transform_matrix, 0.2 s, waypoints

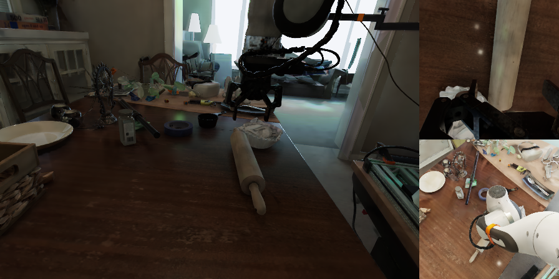R 477 -93 121, 1 1 -100, 95 31 1, 89. Camera 459 529 326, 19 -89 -41, -97 -23 6
matrix: -0.311 0.950 0.008 0.477 0.950 0.311 0.010 -0.093 0.008 0.010 -1.000 0.121; gripper: 0.089

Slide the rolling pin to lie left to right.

matrix: -0.244 0.970 -0.007 0.475 0.970 0.244 -0.003 -0.056 -0.001 -0.007 -1.000 0.110
